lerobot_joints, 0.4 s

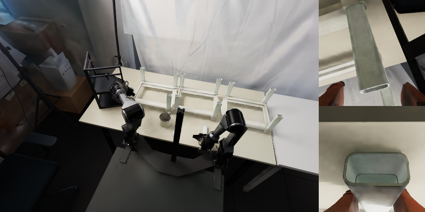R joints 101 90 -8 -67 42 -16, 129 -188 19, 66 -3 -75, 3 100 -1, 34. L joints 47 61 -43 -38 51 -100, 248 398 222, 68 3 -73, 22 94 25, 53. Camera -542 -38 1048, 64 17 -75, 25 -97 0
{"right_j1.pos": 100.9, "right_j2.pos": 90.4, "right_j3.pos": -7.7, "right_j4.pos": -67.4, "right_j5.pos": 42.0, "right_j6.pos": -16.1, "right_grip.pos": 35, "left_j1.pos": 47.1, "left_j2.pos": 61.2, "left_j3.pos": -42.5, "left_j4.pos": -37.7, "left_j5.pos": 50.7, "left_j6.pos": -99.6, "left_grip.pos": 53}

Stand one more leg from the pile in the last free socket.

{"right_j1.pos": 97.7, "right_j2.pos": 75.8, "right_j3.pos": -11.7, "right_j4.pos": -53.3, "right_j5.pos": 49.9, "right_j6.pos": -36.8, "right_grip.pos": 0, "left_j1.pos": 41.8, "left_j2.pos": 56.5, "left_j3.pos": -44.3, "left_j4.pos": -26.0, "left_j5.pos": 49.4, "left_j6.pos": -76.5, "left_grip.pos": 54}
